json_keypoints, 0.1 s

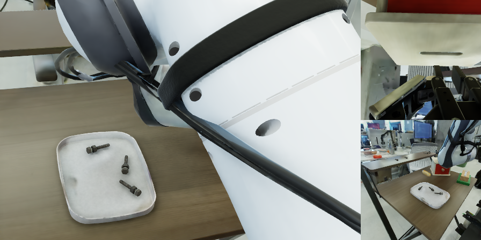R 738 -153 141, 67 -47 -57, 57 82 -1, 22. Camera -97 213 690, 74 -22 -63, -17 -98 15
{"arm": {"points": [656.9, -95.9, 209.2, 726.0, -169.9, 141.3, 749.9, -135.4, 141.1]}}

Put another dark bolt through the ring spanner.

{"arm": {"points": [638.9, -91.2, 239.8, 710.0, -152.2, 162.0, 729.1, -115.2, 161.6]}}
